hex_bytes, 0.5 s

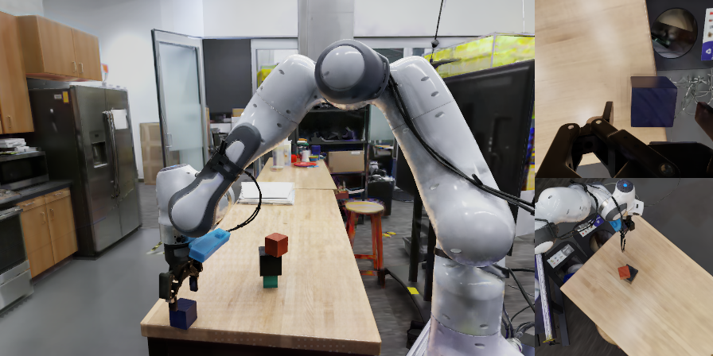R -210 467 741, 2 100 0, -33 1 -94, 88. Camera 529, 0 20 98, 100 0 0

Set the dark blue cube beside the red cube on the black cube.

7FF7FB8A57F480B809738
